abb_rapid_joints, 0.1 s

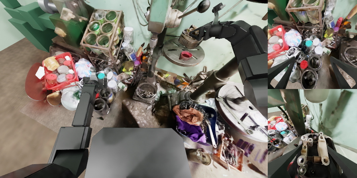R joints -53 34 21 -46 -43 44 35, 780 -329 646, 74 51 -43, 57 -82 0, 63. L joints 5 -9 1 86 0 1 -35, 599 282 413, 82 11 -56, 4 -99 -15, 99. Torso joints 240. Base. Camera 220 25 935, 50 0 -87, 1 -100 0
T_ROB_R: MoveAbsJ [-53.4,34.1,21.0,-46.2,-43.4,44.4,34.5], vmax, fine, tool0;
T_ROB_R: g_MoveTo 62.7;
T_ROB_L: MoveAbsJ [4.8,-8.8,0.6,85.8,0.4,0.9,-35.1], vmax, fine, tool0;
T_ROB_L: g_MoveTo 98.9;
Set_torso [240.0];
Set_base [0.0,0.0,0.0];

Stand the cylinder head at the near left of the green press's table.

T_ROB_R: MoveAbsJ [-53.8,34.1,21.0,-45.5,-42.5,45.7,33.5], vmax, fine, tool0;
T_ROB_R: g_MoveTo 21.7;
